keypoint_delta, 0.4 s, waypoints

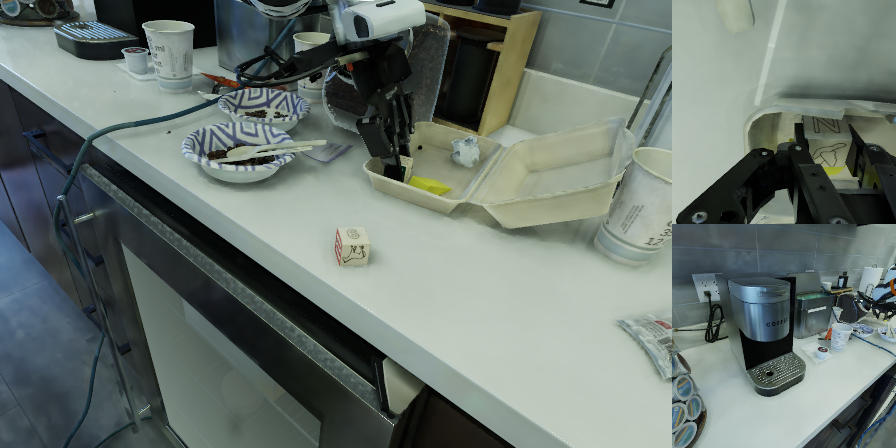R 111 273 545, 33 93 -17, 47 0 88, 31. Camera 299, 5 57 82, 100 -9 0

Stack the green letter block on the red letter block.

R466428428525500545487500494
